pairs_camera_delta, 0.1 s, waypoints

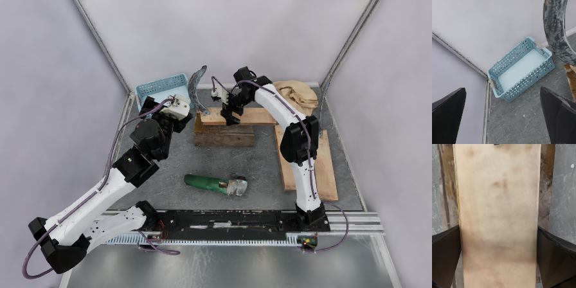R 56 -130 895, -60 30 74, 8 -90 43, 81. L -169 -124 637, 3 -87 49, 84 28 46, 86. Camera 855, -3 -49 -87

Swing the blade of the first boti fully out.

R: position x=-9 y=+18 z=-12 rotation rx=-4.5 ry=-5.1 rz=-1.2 grip=-41 | L: position x=+0 y=+0 z=+0 rotation rx=-0.1 ry=-0.2 rz=-0.3
